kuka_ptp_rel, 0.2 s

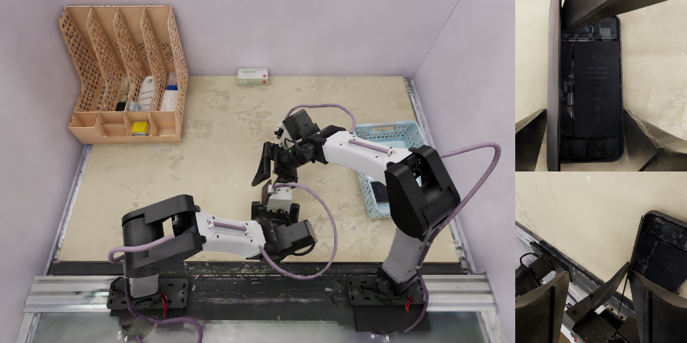R joints 33 107 72 -29 -31 43, 274 3 86, 2 64 -77, -4 -77 -64, 60. L joints -75 108 56 -14 -51 -61, 199 -22 19, 80 -5 -60, -6 -100 0, 71. Camera -111 33 859, 48 -1 -88, -2 -100 1

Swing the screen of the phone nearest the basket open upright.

R: PTP_REL {A1 1.08, A2 1.20, A3 1.46, A4 0.21, A5 0.48, A6 1.17}
R: GRIP(59.9)
L: PTP_REL {A1 0.09, A2 -0.16, A3 -0.23, A4 0.17, A5 0.00, A6 0.10}
L: GRIP(65.3)
